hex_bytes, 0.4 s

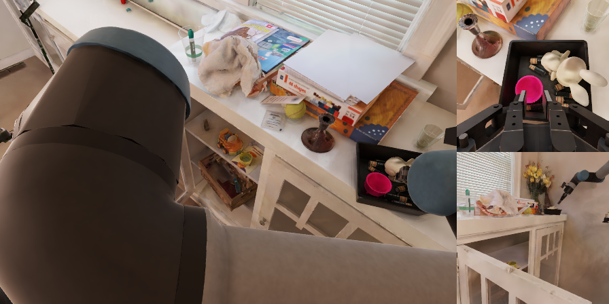R 380 483 294, -1 84 54, 98 12 -16, 22. Camera 993, 0 80 60, 100 0 0

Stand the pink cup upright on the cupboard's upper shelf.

7FA802801800800800BBE
